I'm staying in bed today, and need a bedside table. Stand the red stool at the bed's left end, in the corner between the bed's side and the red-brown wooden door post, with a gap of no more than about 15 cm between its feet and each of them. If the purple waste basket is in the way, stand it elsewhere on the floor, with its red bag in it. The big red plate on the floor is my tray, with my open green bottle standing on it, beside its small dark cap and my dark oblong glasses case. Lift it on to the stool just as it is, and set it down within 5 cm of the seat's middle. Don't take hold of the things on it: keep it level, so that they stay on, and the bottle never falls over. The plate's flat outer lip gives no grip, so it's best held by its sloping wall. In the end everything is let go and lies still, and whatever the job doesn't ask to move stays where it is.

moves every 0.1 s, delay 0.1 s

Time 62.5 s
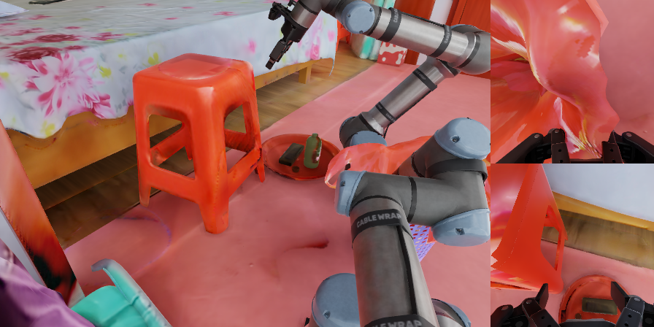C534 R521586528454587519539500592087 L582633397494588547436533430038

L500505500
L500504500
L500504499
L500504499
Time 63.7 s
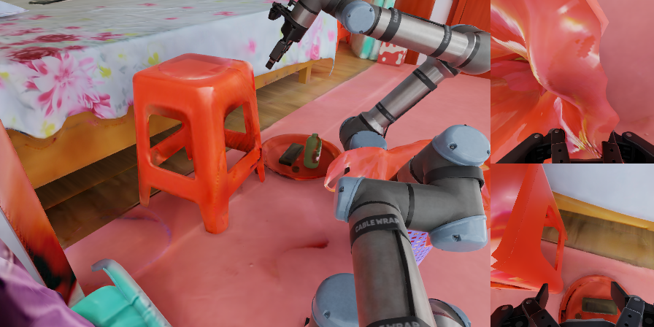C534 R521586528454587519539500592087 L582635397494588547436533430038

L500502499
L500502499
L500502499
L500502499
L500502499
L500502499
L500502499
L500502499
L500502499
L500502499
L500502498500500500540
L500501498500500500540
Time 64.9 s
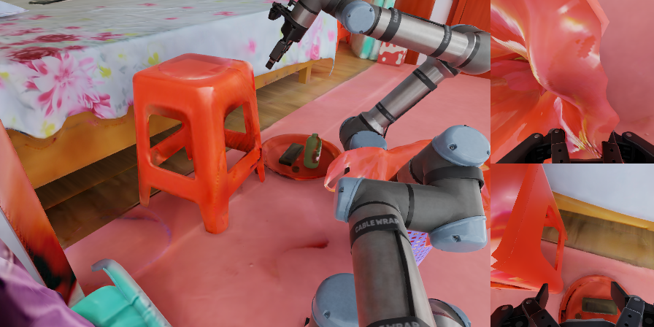C534 R521586528454587519539500592087 L582635397494588548437533430038

L500501498500500500540
L500501498500500500540
L500500498499500500540
L500499498500500500532
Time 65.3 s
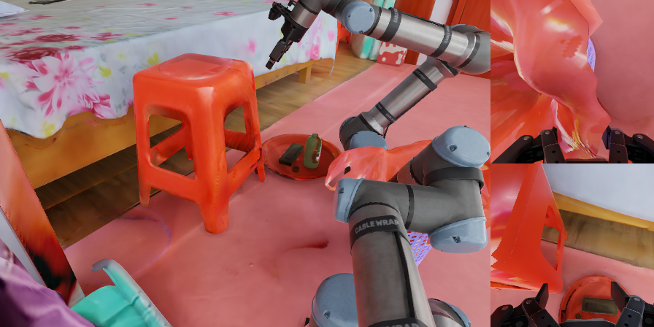C534 R521586528454587519539500592087 L582635397494588548437533430062

L500499498499500500518
L500498499500500500510
L501493497500500500508
L502488494
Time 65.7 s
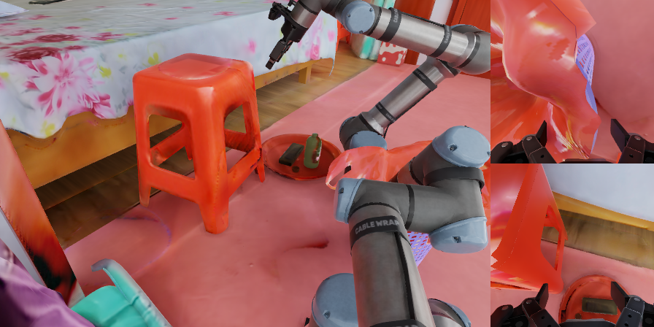C534 R521586528454587519539500592087 L582636396494588547437533430086

L502483492
L502480490
L502478489
L501478489
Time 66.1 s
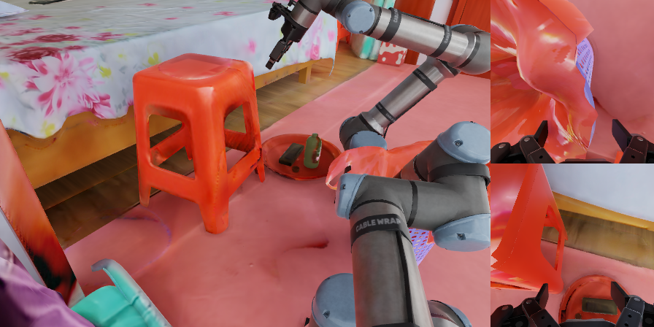C534 R521586528454587519539500592087 L583632394494588547437533430087

L501477489
L501478489
L502478489
L502478489
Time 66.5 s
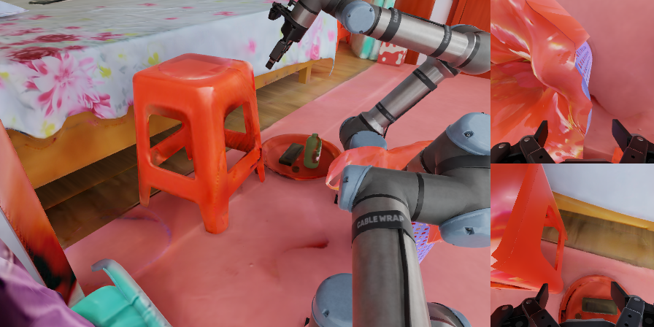C534 R521586528454587519539500592087 L583627392494588547437533430087

L502478489
L502477489
L502477489
L502477489
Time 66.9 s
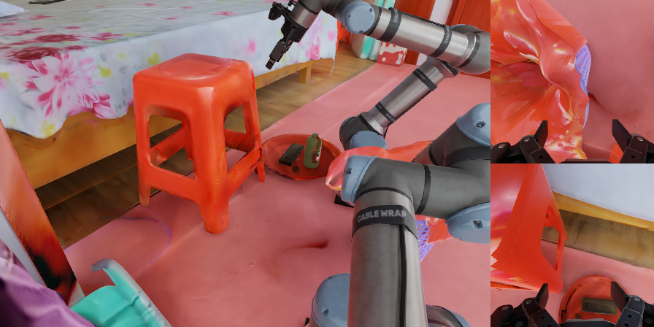C534 R521586528454587519539500592087 L584622389494588547437533430087

L501477489
L501478489
L501483492
L501489495
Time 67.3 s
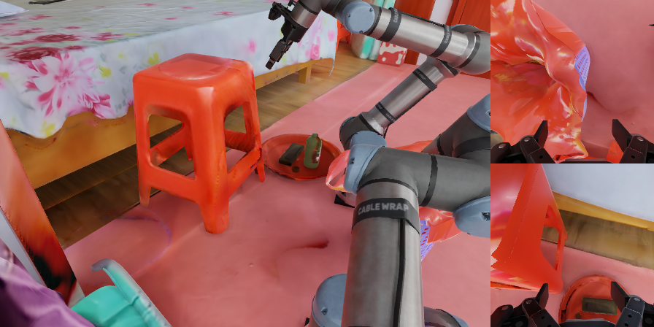C534 R521586528454587519539500592087 L584617386494588547437533430087

L500493497
L500496499
L500498500
hold
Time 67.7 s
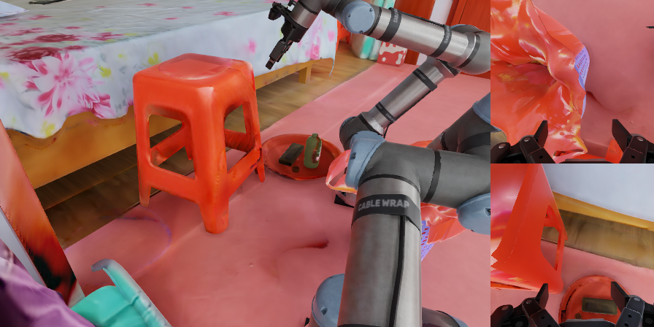C534 R521586528454587519539500592087 L584615385494588547437533430087

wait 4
L496497505500498500500
L487490516499492500500
L471480533497483500500
L452469549496474500500
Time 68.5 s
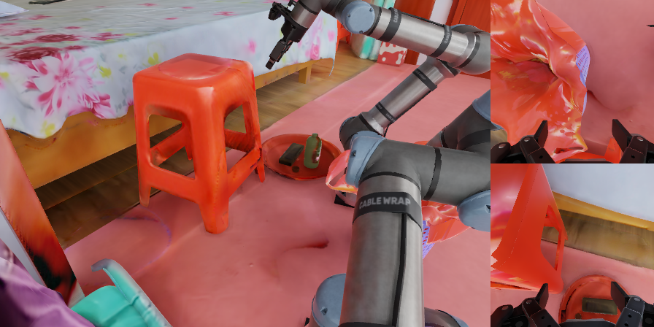C534 R521586528454587519539500592087 L583614386492588547438533429087

L433462562494466500500
L416458567493461499500
L406458564493460499500
L407463554494463498500
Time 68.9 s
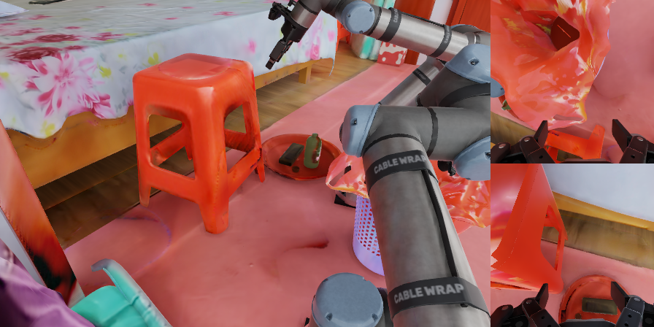C534 R521586528454587519539500592087 L570605401481590540458529414087

L422472539496471498500
L446482525497481499500
L467489513498489499500
L483495506499494500500
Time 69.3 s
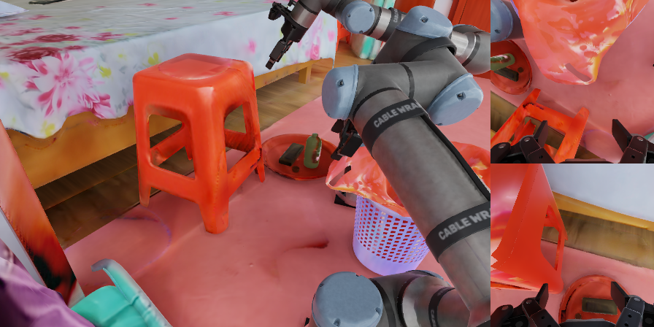C534 R521586528454587519539500592087 L551598412473591530482526405087

L492498503
L496499501
hold
hold
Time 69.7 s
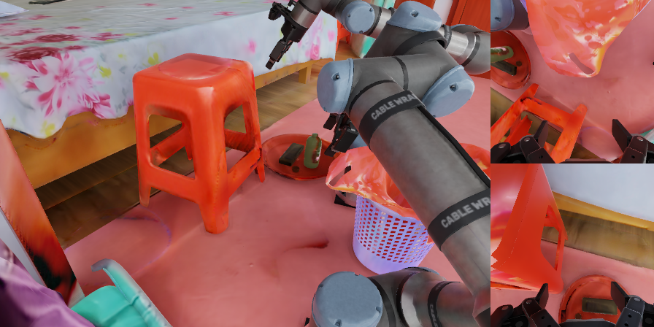C534 R521586528454587519539500592087 L548597413472592529486525404087

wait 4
L499502503501499499500
L495506513502495498500
L487512528504488495500
L477521545506480493500
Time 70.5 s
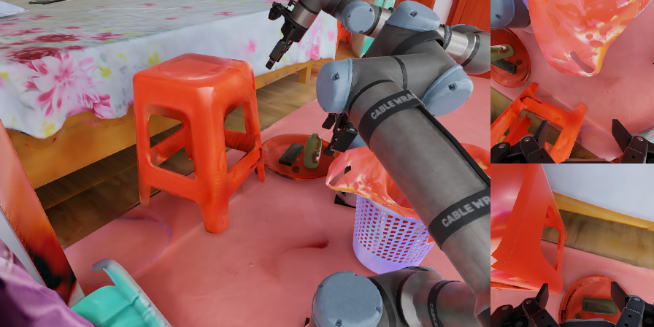C534 R521586528454587519539500592087 L547597414472592529487526404087

L466531560509471491500
L455541572511464489500
L445552579513458487500
L437561581514454486500
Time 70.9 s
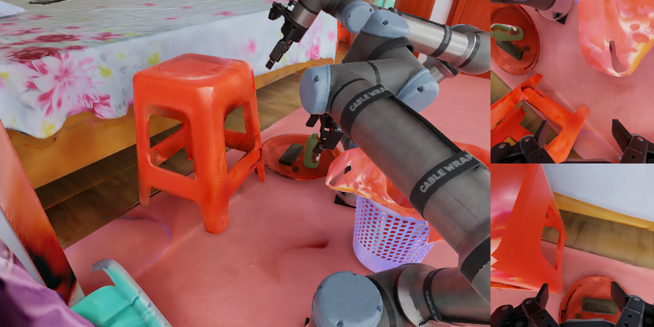C534 R521586528454587519539500592087 L540603427472592528510532406087

L432569578515452485500
L429574572515452485500
L429577563515453485500
L433575553514456486500
